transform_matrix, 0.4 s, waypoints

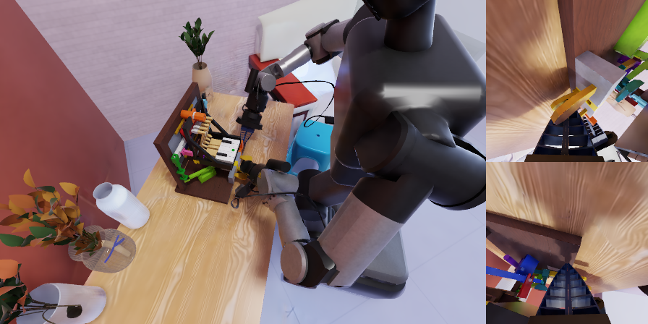R 365 -142 55, 21 54 -82, -96 -7 -29, 0. L 323 -8 40, 49 -52 -70, 78 -9 62, 0. Camera 220 458 796, 13 -55 -83, -97 -22 -1
right matrix: 0.209 -0.956 0.207 0.365 -0.841 -0.068 0.536 -0.142 -0.499 -0.287 -0.818 0.055; gripper: 0.000
left matrix: 0.382 0.781 0.495 0.323 0.852 -0.091 -0.516 -0.008 -0.358 0.618 -0.700 0.040; gripper: 0.000

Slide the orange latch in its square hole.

right matrix: 0.212 -0.955 0.208 0.365 -0.840 -0.069 0.538 -0.132 -0.499 -0.289 -0.817 0.056
left matrix: 0.380 0.785 0.489 0.320 0.855 -0.097 -0.510 -0.007 -0.353 0.612 -0.708 0.036
